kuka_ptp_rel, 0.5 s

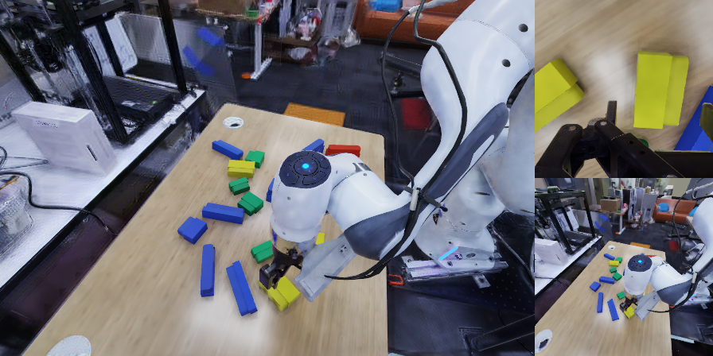R joints -3 9 30 -134 -7 141 71, 453 236 97, -2 0 -100, 62 78 -1, 76. Camera 478 506 686, 8 -69 -72, -99 -16 5

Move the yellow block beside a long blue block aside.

PTP_REL {A1 0.07, A2 0.97, A3 -0.15, A4 -0.12, A5 -0.91, A6 0.91, A7 0.66}
GRIP(76.6)
